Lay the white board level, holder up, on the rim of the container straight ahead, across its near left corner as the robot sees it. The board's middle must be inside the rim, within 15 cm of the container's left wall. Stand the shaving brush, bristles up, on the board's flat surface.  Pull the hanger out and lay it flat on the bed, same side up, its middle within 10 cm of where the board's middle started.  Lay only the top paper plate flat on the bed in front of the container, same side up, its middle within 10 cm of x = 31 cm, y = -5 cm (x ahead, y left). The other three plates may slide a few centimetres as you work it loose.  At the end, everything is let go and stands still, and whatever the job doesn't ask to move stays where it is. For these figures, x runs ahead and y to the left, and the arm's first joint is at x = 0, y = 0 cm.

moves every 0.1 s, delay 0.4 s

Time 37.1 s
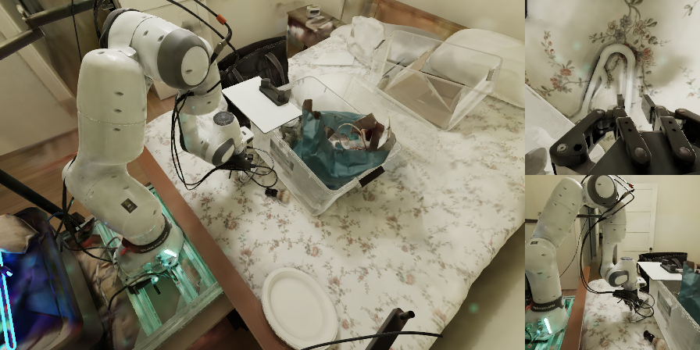C555 R475722416509598516401507509030e447561369

R501509502
R501509503
R501508502
R501509502
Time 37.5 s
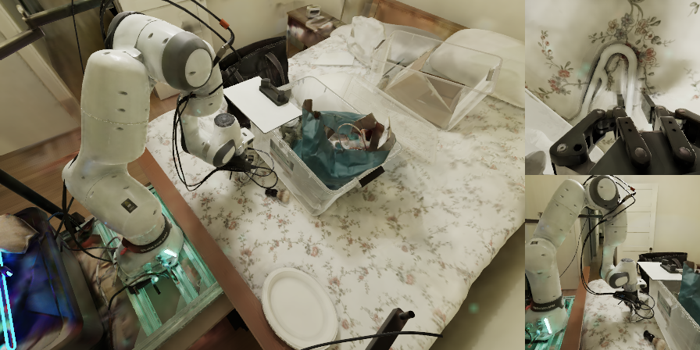C555 R475725416509598516401507509030e448563371

R501510502
R501508502
R501509503
R501510502
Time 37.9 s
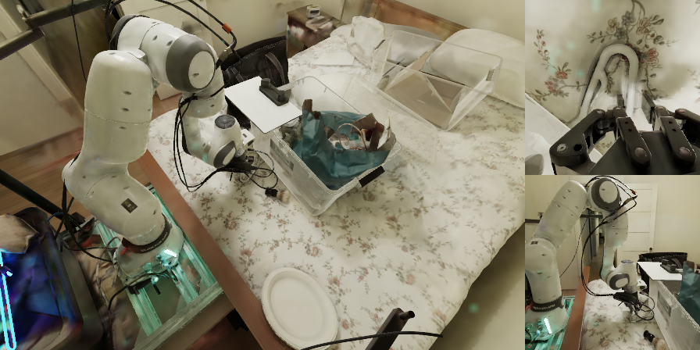C555 R475727417509598516401507509030e448565372

R500511501
R500513501
R500500500
R500500500500500500500
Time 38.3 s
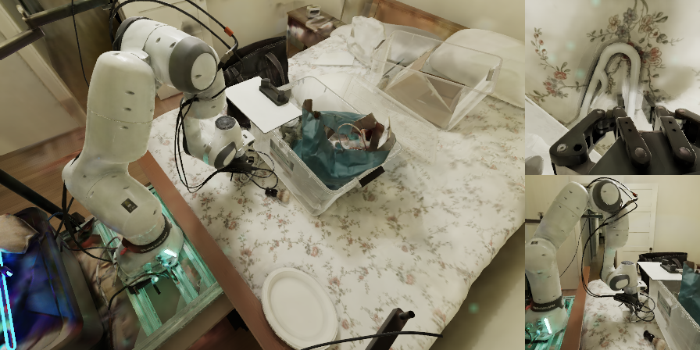C555 R476728417509598516401508509030e449566373

hold
hold
R500500499500500500470
R499500499500500500470
